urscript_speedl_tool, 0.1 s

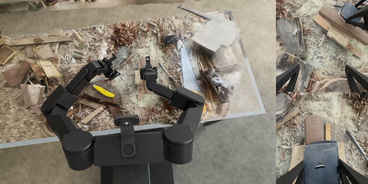R 48 1187 506, -5 83 56, 100 -1 10, 60. L -159 1126 492, 54 80 28, 59 -12 -80, 85. Camera 1292, -1 96 29, 100 1 0

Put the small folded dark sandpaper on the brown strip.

speedl(in_tool([-0.028, -0.016, 0.001, 0.05, 0.02, -0.02]), a=5) # right
rq_move(179) # right
speedl(in_tool([0.000, 0.000, 0.000, 0.00, 0.00, 0.00]), a=5) # left
rq_move(40) # left
